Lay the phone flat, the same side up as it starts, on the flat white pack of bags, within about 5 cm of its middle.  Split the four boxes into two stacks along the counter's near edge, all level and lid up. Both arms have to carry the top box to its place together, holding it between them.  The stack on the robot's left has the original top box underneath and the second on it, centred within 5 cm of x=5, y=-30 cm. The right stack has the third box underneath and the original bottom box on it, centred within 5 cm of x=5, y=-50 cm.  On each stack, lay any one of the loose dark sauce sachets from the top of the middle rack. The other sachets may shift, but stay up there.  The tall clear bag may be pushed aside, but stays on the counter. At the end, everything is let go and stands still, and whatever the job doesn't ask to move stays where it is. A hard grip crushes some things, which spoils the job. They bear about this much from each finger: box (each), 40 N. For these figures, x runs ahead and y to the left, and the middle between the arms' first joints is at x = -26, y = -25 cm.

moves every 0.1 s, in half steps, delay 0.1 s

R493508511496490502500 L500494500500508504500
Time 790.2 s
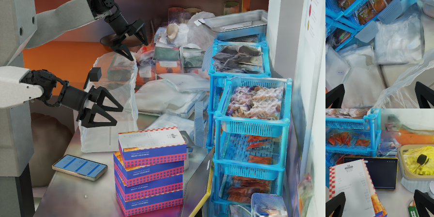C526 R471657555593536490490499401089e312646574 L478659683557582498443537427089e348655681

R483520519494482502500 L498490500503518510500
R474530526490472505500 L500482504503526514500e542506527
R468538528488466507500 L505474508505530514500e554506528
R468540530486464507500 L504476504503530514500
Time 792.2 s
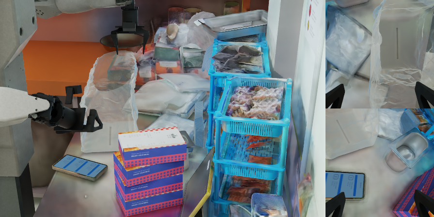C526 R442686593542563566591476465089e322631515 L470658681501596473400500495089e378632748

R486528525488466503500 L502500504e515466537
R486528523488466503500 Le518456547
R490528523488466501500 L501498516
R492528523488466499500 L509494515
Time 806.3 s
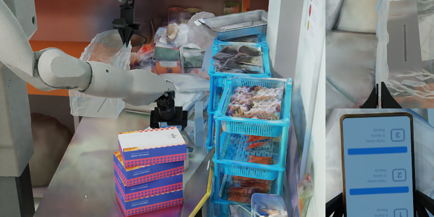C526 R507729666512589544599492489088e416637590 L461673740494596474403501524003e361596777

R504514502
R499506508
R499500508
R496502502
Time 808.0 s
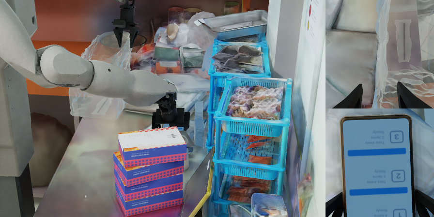C526 R508730667513589544599491489090e417636591 L461674741494596474403500524043e361596777

hold
R500494498 L500496498
R500486498 L500494498
R498472500 L500480500
R495464492 L500466500
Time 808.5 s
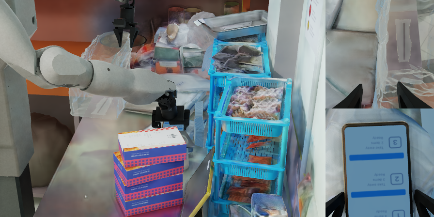C526 R508726669514588545599491488090e416637589 L461672741494596474403500524043e361596778

R491442483 L501456490498500500500
R490424475 L502454480494500502500
R492422469 L504458472492500503500
R493432466500498498500e499504430 L508462473494500502500
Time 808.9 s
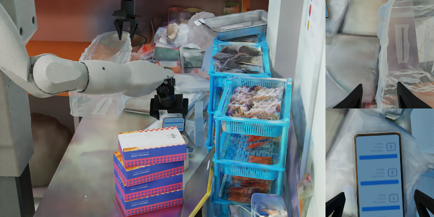C526 R507712666513588545599491488090e414640579 L461664738493595471403500524043e361594778

R490442471e501500438 L510464473494502500500
R489444463502496502500 L515468465
R495438454 L515474455e531474512
R499450458502498500500 L515478459498502498500e531472512
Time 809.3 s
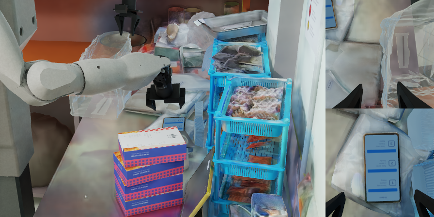C526 R503700660512588546599492490090e413640568 L463658730492594468403500524043e364593779

R497460454502496500500 L519482456
R490462449504494502500 L524488446502504498500
R488458445506492502500 L527490434
R491466436506494502500 L533488429502504494500
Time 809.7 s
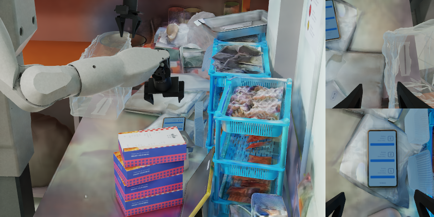C526 R502691652510586550600493494090e412640557 L464658721490594468404499526043e371591780

R489472437504494502500 L536490423502504494500e548544476
R485474441504492504500 L536492413502504494500e550554468
R486472445506492504500 L535494405502504494500e553562464
R488470445506492502500 L535496401502506494500e557564458
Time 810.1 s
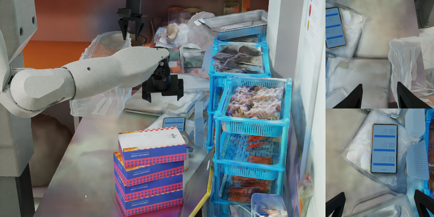C526 R500685641505584554600495498090e410638546 L468658710491595470404500528043e377597776

R487470441504492502500 L538494397502506494500e563564455
R485472441504492502500 L540492397502506494500e565560453
R486472443506494502500e481494457 L540492397502506494500e566556451
R486474443506494502500e481494459 L538492397500506494500e566552449
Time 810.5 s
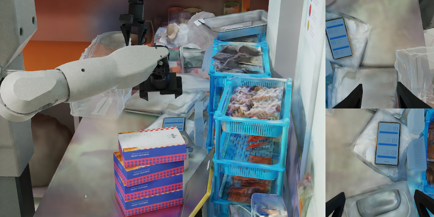C526 R498678630502582557600495502090e408636537 L472659697492596472405501531043e386606770

R484478445504492504500 L536494399500504494500e564546449
R484480445504492504500 L533494405500504494500e560540451
R492480442504494502500 L530494416
R494480442504494502500 L526496426500502496500
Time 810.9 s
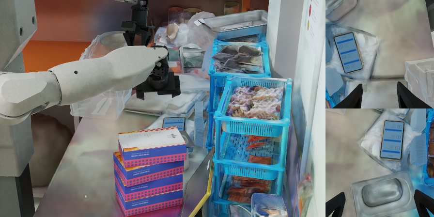C526 R495673620498579561600497507090e405634529 L476659679493596473406502534043e396614761

R492486442504494502500 L521502428502502496500
R492490444504494502500 L517506427e547514464
R494494444502494502500 L514508425500502498500e550510466
R496496444502494502500 L523502430
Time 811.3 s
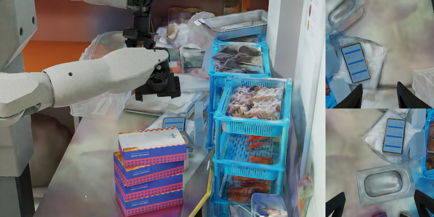C526 R494670610495578563599498511090e402632523 L477663664492597475407502536043e404619753

R498498444504494502500 L527500434502500494500
R498500444504496502500 L514506425500502494500
R500508442502496502500 L504512421e541512459
R500510442 L506514425500502498500e543508461
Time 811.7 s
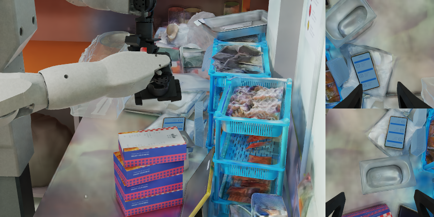C526 R494669600493576565599497514090e401629518 L481664651496597476407505536043e412622745

R502510444502496504500 L515510431502500496500
R502508444 L521502430502498494500
R504508444502496502500 L512508425
R502506444 L504514423500502498500
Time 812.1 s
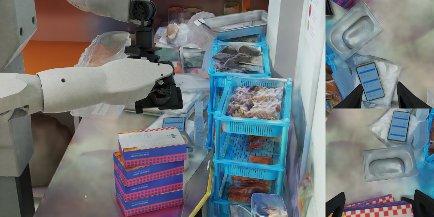C526 R495670590490574566599498517090e399627514 L483667638498598478407506536043e418625736

R504508442502496502500 L506514425500502496500e536508451
R502508442 L506514425e536504451
R504508444502496502500 L513508429502500496500
R504506444504496502500 L517506427
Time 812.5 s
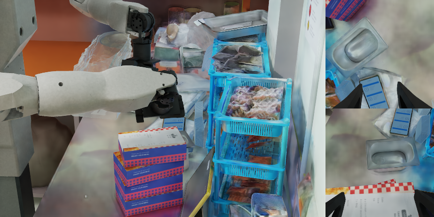C526 R495672580487573567598499520090e399625511 L483671625498598480407506537043e424627726

R506506443 L512510423500502494500
R506504443502496502500 L506514423502502496500
R504504444e508474475 L504514425
R508504443502496500500e510470473 L506512425500500498500
